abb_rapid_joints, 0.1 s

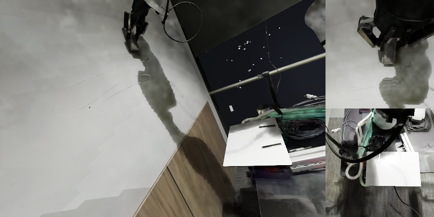R joints 7 -15 -7 -107 12 144 -3, 652 15 700, 78 15 -61, 3 -98 -20, 50. Camera 238 599 437, 60 -78 -17, -76 -48 -45
MoveAbsJ [6.9,-14.5,-6.7,-106.6,12.2,144.0,-2.7], vmax, fine, tool0;
g_MoveTo 50.2;

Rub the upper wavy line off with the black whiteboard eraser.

MoveAbsJ [7.1,-16.0,-9.2,-107.1,14.5,143.4,-6.4], vmax, fine, tool0;
g_MoveTo 10.4;
